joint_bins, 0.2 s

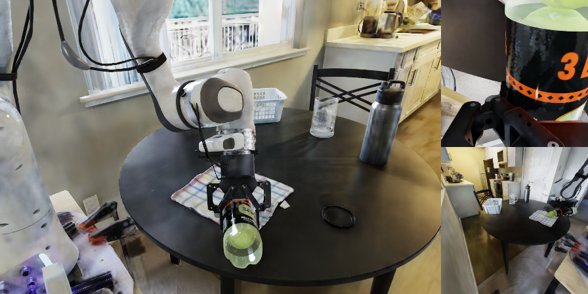R joints -1 14 -23 -143 -35 141 138, 352 -246 58, -32 -37 -87, 76 -65 0, 76. Camera 13 -577 505, 59 67 -46, 74 -67 -3

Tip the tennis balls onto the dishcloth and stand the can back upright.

128 128 128 128 128 128 129 102
